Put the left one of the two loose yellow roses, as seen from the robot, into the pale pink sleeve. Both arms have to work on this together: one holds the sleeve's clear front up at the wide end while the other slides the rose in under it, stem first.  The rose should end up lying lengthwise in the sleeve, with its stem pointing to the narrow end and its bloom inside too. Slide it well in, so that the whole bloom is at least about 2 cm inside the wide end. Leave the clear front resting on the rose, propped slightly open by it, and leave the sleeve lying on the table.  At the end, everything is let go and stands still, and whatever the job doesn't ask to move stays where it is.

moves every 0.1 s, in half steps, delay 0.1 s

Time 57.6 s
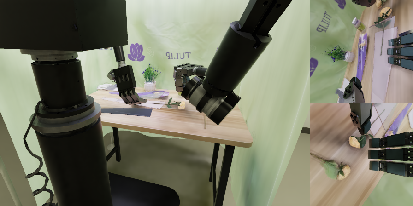C522 R537573482506600498472500404023e530538367 L462575498528527592574556461114e402510439

hold
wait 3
Re500500500
R496500499498500501500e501500502
R491500497497498503500e499498504
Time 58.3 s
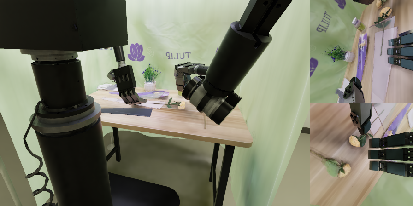C522 R537573482506600498472500404023e530538367 L462575498528527592574556461114e402510439

R486498496495496506500e500498506
R482498495492496507500e500498508
R477500494490496507500e500496508
R476500490488494508500e501496510
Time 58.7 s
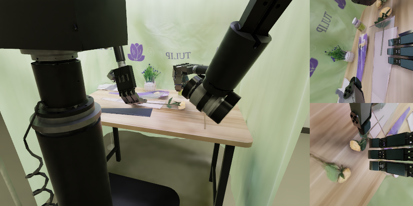C522 R533573480501600492475492404023e530537368 L462575498528527592574556461114e402510439

R474498489486494510500e500494513
R471498488484494511500e500494513
R470498484483494511500e500494515
R471498481478496511500e500494515
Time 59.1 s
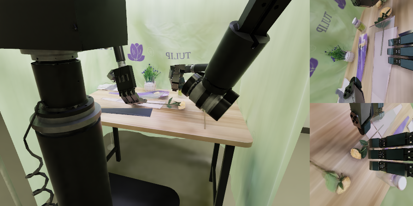C522 R526572477493598479481478404023e531536371 L462575498528527592574556461114e402510439

R470498482476498511500e501492516
R471498479474498512500e499492517
R474494476473498514500e501490518
R477492478470500513500e502490520
